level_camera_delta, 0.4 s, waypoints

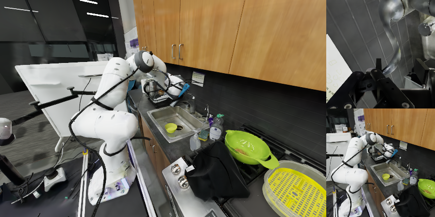R 213 399 1085, 60 58 55, -70 71 1, 55. Camera 760, -2 47 88, 100 4 0

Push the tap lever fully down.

R485519487499499504499
